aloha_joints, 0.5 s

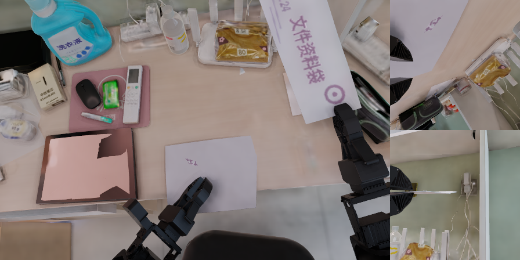R joints 40 -19 -9 -154 -112 5 -5, 378 -196 270, 93 30 21, 20 6 -98, 2. L joints 46 63 -32 -145 62 -27 17, 252 97 64, 81 -52 -28, -14 -63 76, 24. Camera 150 5 882, 29 14 -95, 5 -99 -13
[0.804, 1.093, -0.567, -2.523, 1.077, -0.468, 0.303, 0.26, 0.694, -0.329, -0.155, -2.683, -1.954, 0.080, -0.088, 0.02]

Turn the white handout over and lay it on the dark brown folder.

[0.922, 1.042, -0.625, -2.457, 1.113, -0.644, 0.103, 0.26, 0.694, -0.329, -0.155, -2.683, -1.954, 0.080, -0.088, 0.00]
